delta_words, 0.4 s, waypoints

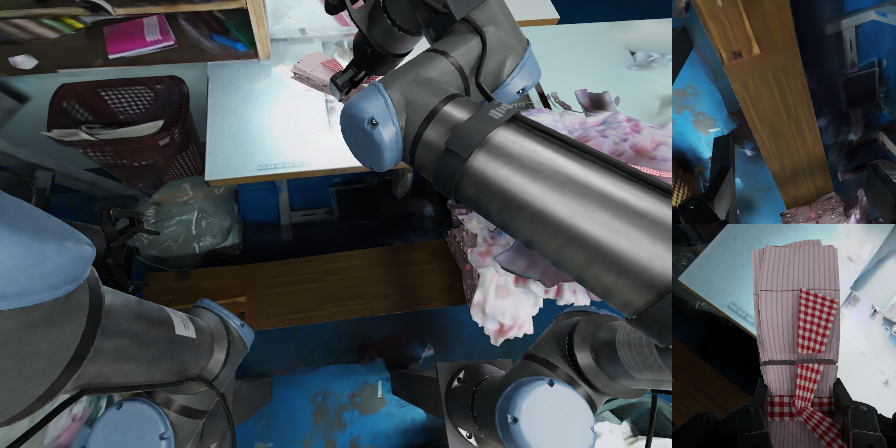R 35 453 455, -29 91 31, 72 -1 69, 42. L -322 591 173, 33 93 16, 12 -21 97, 87. Camera 792, 3 92 38, 100 -3 0

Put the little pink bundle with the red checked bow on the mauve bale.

R right 105 up 56 near 33 tipaway 1 cw 10 tipleft 1 close 41 L right 0 tipaway 0 open 1
